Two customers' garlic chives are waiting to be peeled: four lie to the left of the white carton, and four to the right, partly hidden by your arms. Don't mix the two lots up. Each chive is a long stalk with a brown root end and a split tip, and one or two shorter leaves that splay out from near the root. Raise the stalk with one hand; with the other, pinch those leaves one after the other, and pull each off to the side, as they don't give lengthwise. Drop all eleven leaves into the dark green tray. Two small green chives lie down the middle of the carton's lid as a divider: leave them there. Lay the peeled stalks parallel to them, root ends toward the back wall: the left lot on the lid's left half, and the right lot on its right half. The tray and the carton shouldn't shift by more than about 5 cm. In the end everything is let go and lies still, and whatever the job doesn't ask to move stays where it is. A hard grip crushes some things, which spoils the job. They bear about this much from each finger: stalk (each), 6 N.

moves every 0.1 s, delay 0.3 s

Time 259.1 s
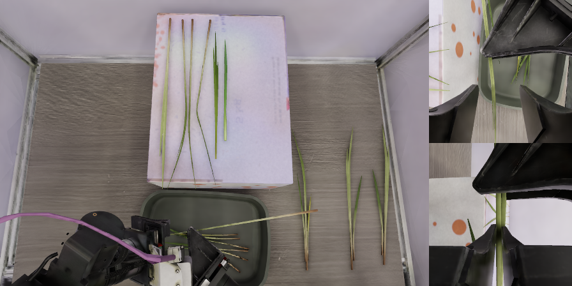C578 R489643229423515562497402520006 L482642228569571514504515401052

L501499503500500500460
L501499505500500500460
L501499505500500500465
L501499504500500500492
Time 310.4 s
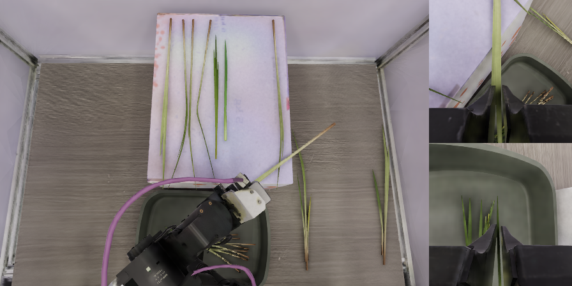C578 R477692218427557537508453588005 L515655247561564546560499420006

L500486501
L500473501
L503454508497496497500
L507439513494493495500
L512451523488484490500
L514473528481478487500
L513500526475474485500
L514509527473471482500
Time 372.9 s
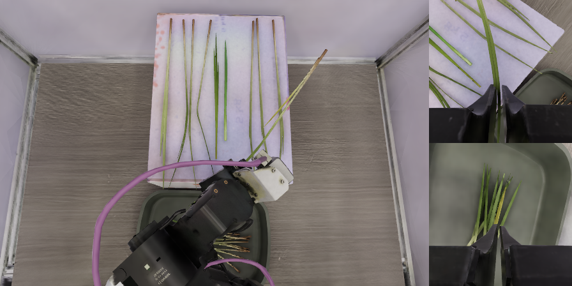C578 R484694214434571522486460590002 L516636262550562560572509431006

R489488512505506508500 L507507524487464470500
R491489511505505507500 L508513532489464469500
R493491509504505506500 L505526543490472476500
R494492509503505505500 L501533553491478483500
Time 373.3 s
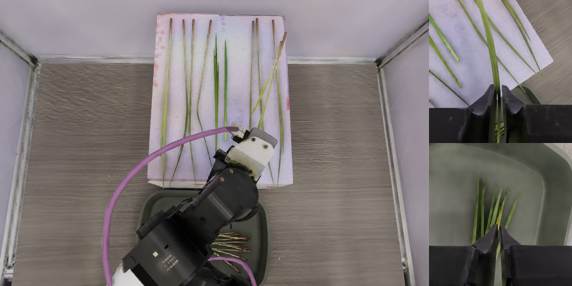C578 R480695216432569526489456589002 L519637264547560565587479456006

R496494507503505504500 L499529551494486489500
R497497504502503502500 L499524542496491493500
R499499502 L501508524499496494500
L502493513502498494500
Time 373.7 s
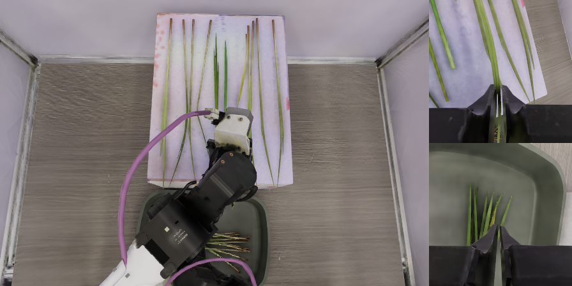C578 R479694218431566529494454588002 L519647275541561568591464478006

R501503499 L500493509502498496500
R501503499 L500495508502499497500
R501503498 L499495508503499497500
R501503498 L499496508502499498500
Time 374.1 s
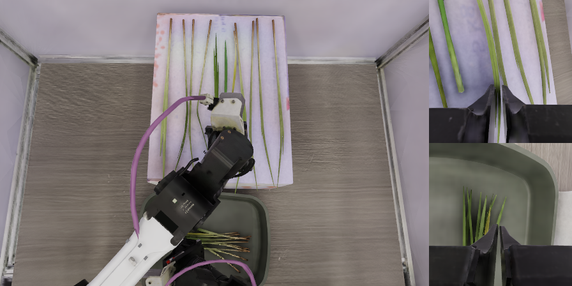C578 R478693219430564532496452588002 L520650279541562567590461481006

R501502499 L498497507
R501502499 L497500505
R501502499 L499500503
R501501499
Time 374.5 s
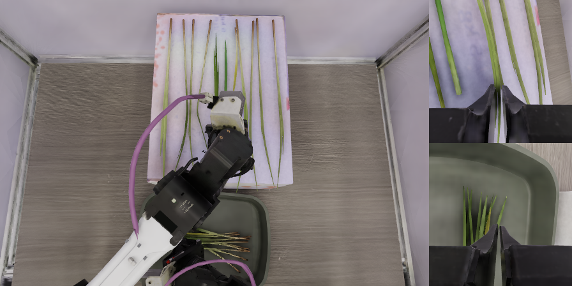C578 R478693218430564532496452588002 L520649280542560568589459481006

R501501499
hold
hold
hold
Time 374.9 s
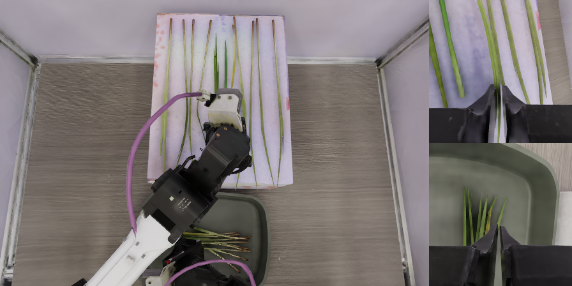C578 R478693218430564532496452588002 L520649281542560569589459481006

hold
hold
hold
R501501500500500500540
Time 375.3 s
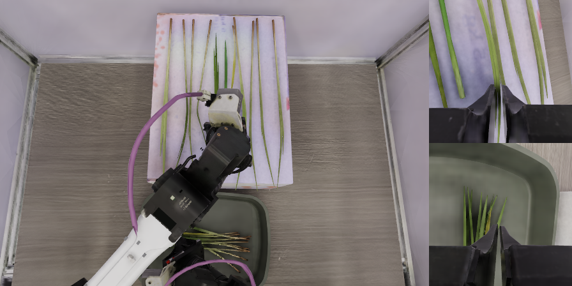C578 R478693218430565532496453588002 L520649281542560569589459481006

R501501500500500500540
R501500500500500500539
R501500500500500500512
R501500500500500500508
hold
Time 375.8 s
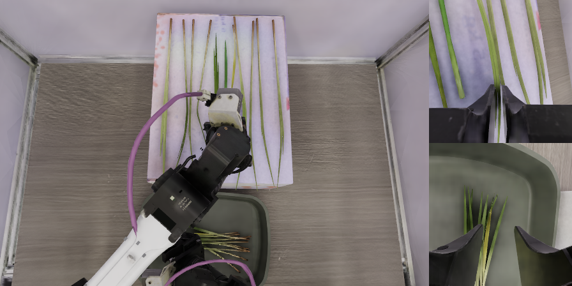C578 R478693218431565532496453588044 L520649281542559569589459481006

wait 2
R505494498499500500500 L499487500503500500500
R510489496498499501500 L499473500507500499500
R518478492496498502500 L494458494514504502500
R525466489494497503500 L488449489520507506500
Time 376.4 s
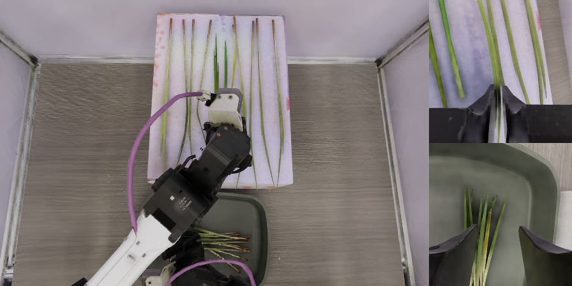C578 R478693218431565532496453588051 L520648281542559569589459481006

R532454485493496505500 L479460477525514514500
R537451483491496504500 L473467467528520519500
R541455481490495503500 L471477462530524522500
R543459480488494501500 L475483466531526524500
